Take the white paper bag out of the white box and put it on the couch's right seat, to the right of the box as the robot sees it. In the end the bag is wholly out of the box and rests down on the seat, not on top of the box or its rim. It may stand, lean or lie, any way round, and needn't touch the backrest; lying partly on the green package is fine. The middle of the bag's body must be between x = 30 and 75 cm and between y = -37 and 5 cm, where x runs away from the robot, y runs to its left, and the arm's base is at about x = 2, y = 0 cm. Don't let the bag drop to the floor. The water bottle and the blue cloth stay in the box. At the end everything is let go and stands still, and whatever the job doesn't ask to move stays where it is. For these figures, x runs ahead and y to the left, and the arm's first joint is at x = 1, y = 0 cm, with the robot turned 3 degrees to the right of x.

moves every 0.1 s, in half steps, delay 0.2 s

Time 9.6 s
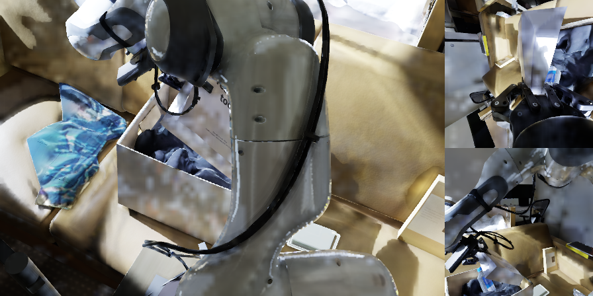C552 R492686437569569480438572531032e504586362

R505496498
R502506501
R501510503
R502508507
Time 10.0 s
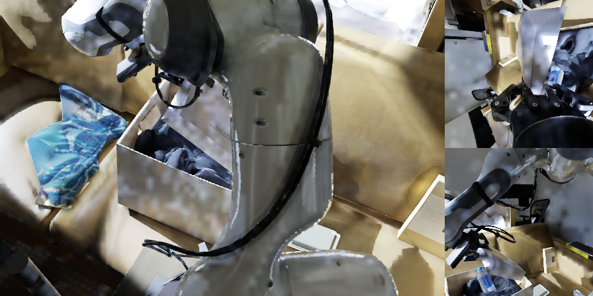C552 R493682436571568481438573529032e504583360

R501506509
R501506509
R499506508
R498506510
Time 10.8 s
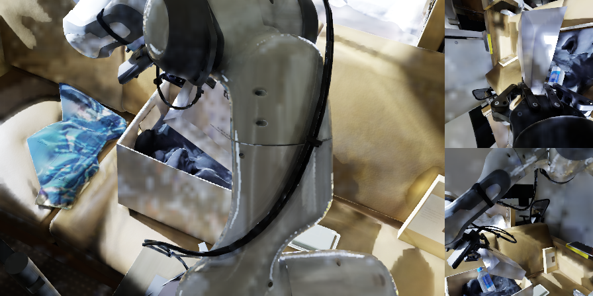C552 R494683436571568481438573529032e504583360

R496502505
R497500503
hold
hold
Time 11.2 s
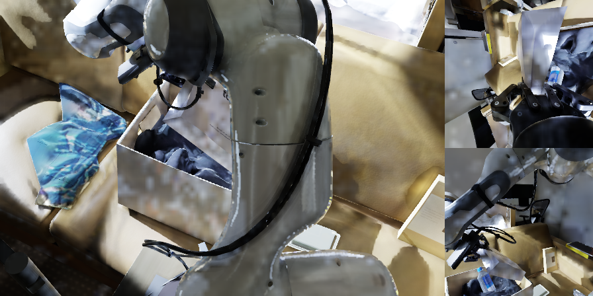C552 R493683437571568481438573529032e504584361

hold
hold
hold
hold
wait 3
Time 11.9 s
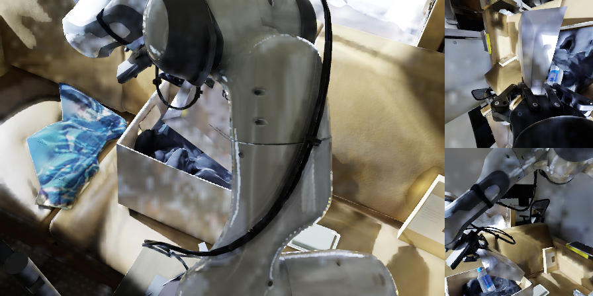C552 R493683437571568481438573530032e505583361

R518500486
R537500471496500499490
R572500442494502500490
R604496416493502502490
R633492391491502505490
R649486371491500507490
R657482355491500507490
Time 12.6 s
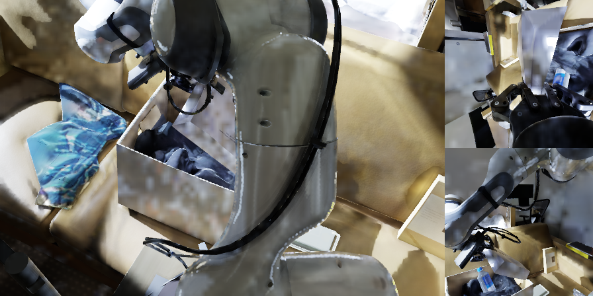C552 R504686431571567478440574529032e509579358

R656480348489498506490
R654482343489498506490
R651486344489498506490
R647496345491498507490
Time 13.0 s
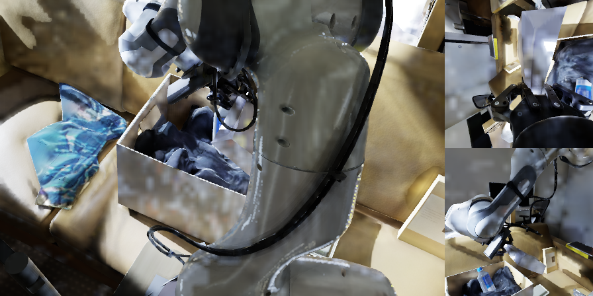C552 R526685416570566473439575526032e517568347

R645504348491498507490
R641522353493498506490
R639534359493496506490
R633554368494496504490
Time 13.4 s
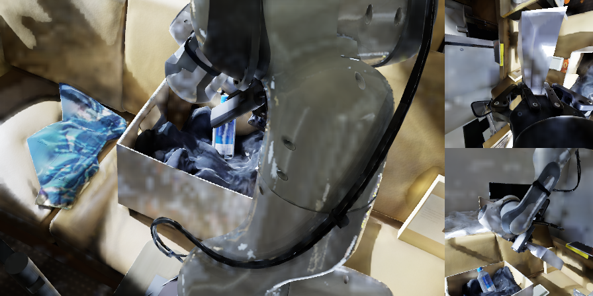C552 R548687397568566468438575524032e522559335

R628570372496496505490
R615590382496496505490
R606604389
R593622399
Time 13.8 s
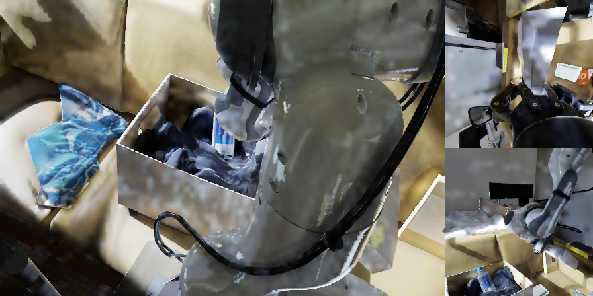C552 R569696381568566467437575521032e527558331

R586638407
R573656417
R563668426
R548682444500502504490
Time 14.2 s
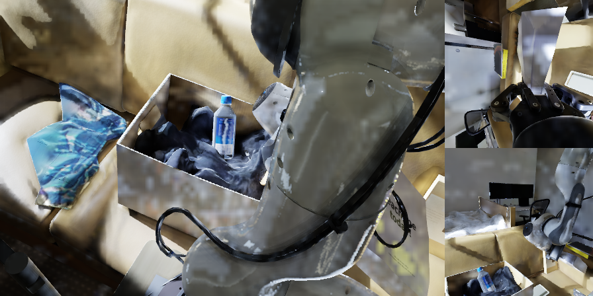C552 R585713367569565468438576519032e537564338

R537690461
R521684478502502505490
R510676487502502507490
R500642494502502505490
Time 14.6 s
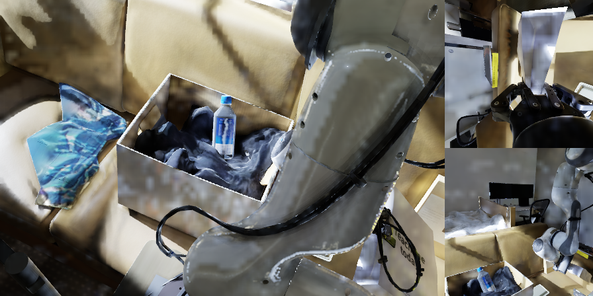C552 R593737359569565468438576519032e548579351

R496610499502502505490
R494580500
R495560502
R494538500
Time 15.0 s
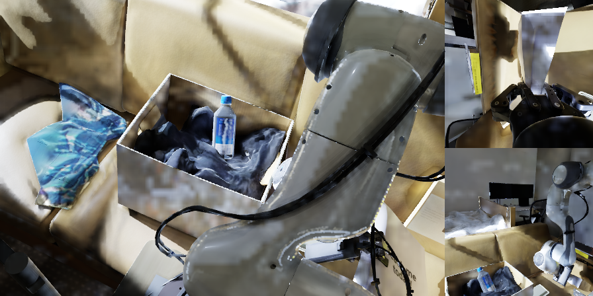C552 R594755359569565468437575519032e553594360

R493524497
R491512496
R491506494
R491504494
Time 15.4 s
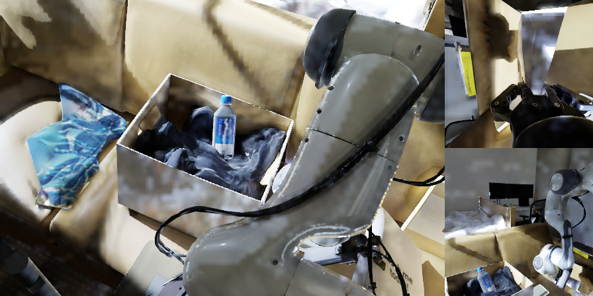C552 R594759359568565468437575519032e555599362

R490504494
R490504492
R492502493
R492502493
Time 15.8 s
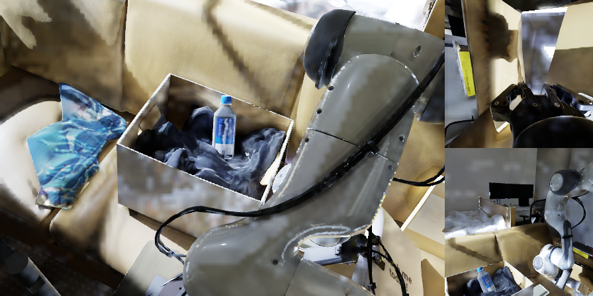C552 R594759360568566468437575520032e555599362

R492502493
R492502493
R492502493
R494502493
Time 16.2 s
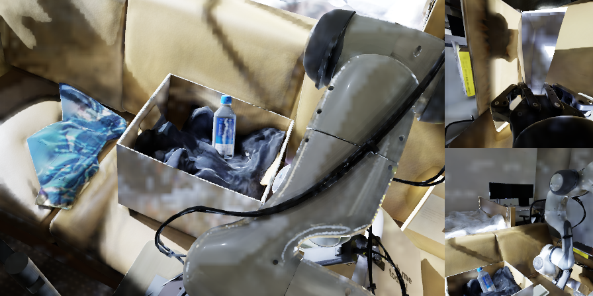C552 R594759359568566469437575520032e555599362

R494500493
R493500495
R493500495
R493502495
R493502495
R494502498
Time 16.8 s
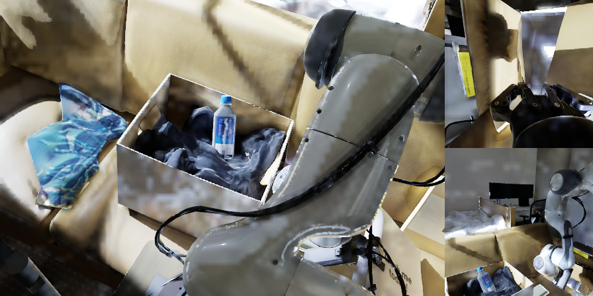C552 R594759359568566469436575520032e555599362

R496502499
R496502500
R496502500
hold
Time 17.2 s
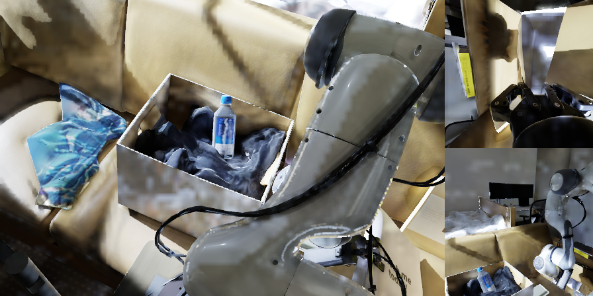C552 R593759358567567468436574520032e555599362

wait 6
R497502501500502500534
R499502502500502500534
R499502502500502500534
R514494503498500495526
R524488505497498490516
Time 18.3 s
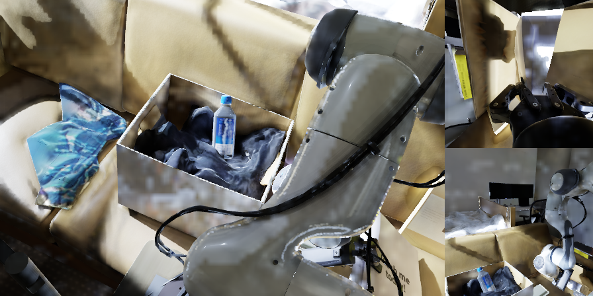C552 R590761358564570468433571522049e555599361

R524488505497496490507
R523488507497496490500
R519492507498496493500
R512494507
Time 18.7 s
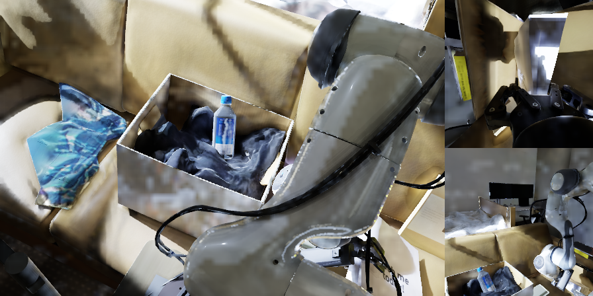C552 R591760358565568467435573522066e556599361

R507498505
R503498503
hold
hold
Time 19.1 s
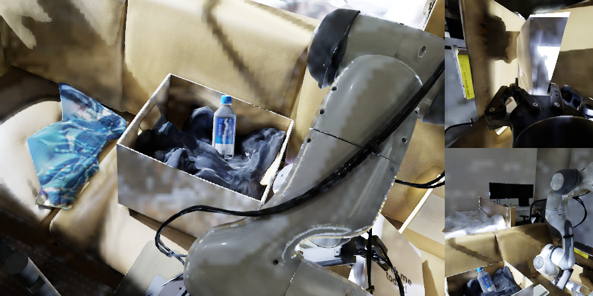C552 R593759358567567468436574521066e555599361

R502508501498498499522
R501516498499500502522
R496538499500500504520
R492556499502500507510
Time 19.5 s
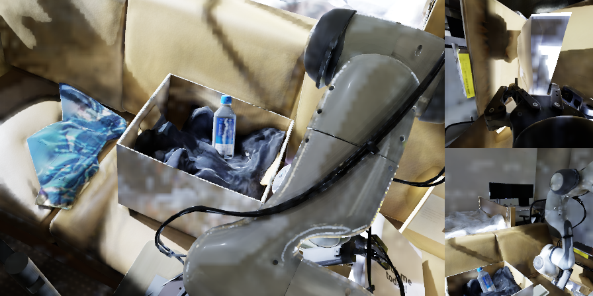C552 R593760359567567468436574520083e555600362

R487572499504500512500
R483584500507502516500
R484584498508504518500
R486582499510506519500
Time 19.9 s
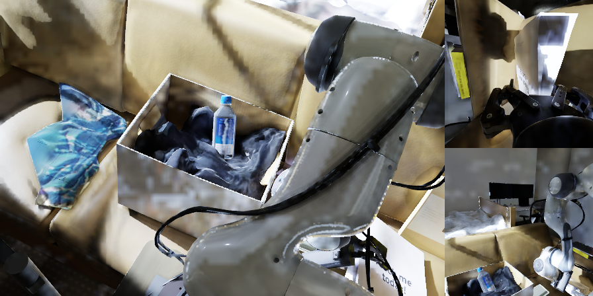C552 R592766359566568469434573519088e556604363

R488570497511508517500
R490558498511508517500
R483528504509506514500
R474502511509506510500
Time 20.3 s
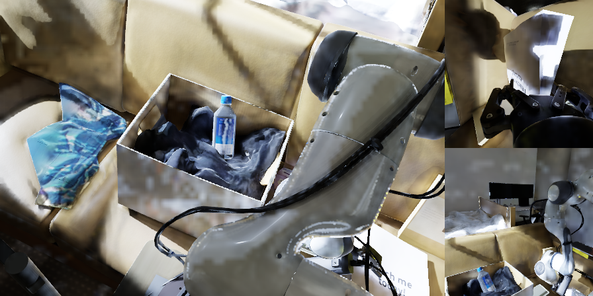C552 R590775358562573470430568520088e558610364

R459464518508506507500
R445432526506506507500
R445384519507506505500
R453346510503504503500
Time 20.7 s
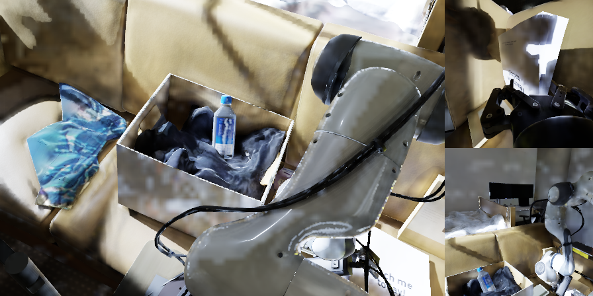C552 R588775361559575471428565522088e558608363

R468328498
R479322488
R485344479
R486370475
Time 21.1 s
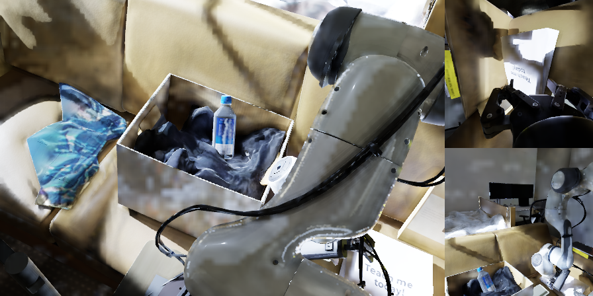C552 R583757365558576472427565524088e554594359

R486412475
R487446478
R488470480500504504500
R488484482500506504500
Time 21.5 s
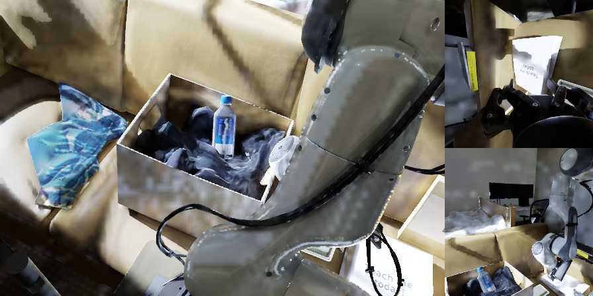C552 R583743364559576472428565523088e550581352

R492488488500504504500
R495492496
R497494501
hold
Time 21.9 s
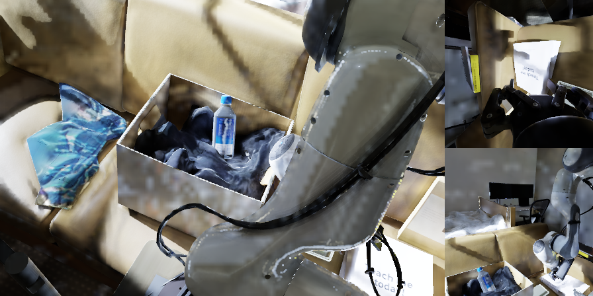C552 R582741361558576471427564524088e550578350

R497502503
R497504501
R499504502
hold
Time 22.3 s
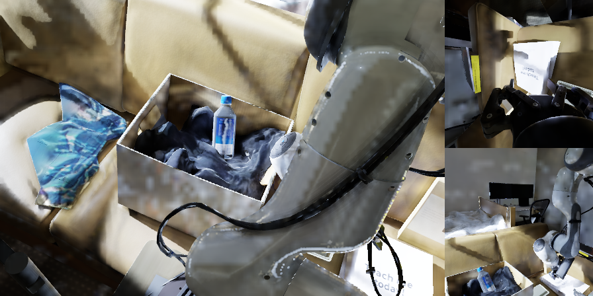C552 R582740361557577471427564525088e550577349

hold
hold
hold
hold
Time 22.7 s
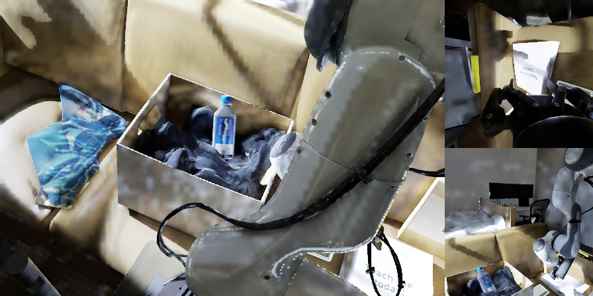C552 R581740361557577471427564525088e550577349

hold
hold
hold
hold
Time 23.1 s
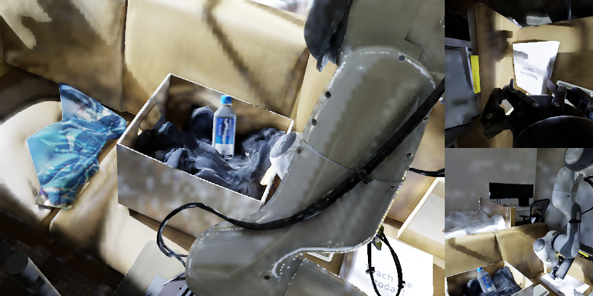C552 R581740361557577471427564525088e550577349

hold
hold
hold
hold
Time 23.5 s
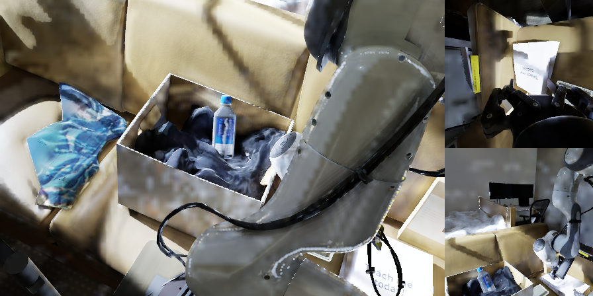C552 R581740361557577471427564525088e550577349

done
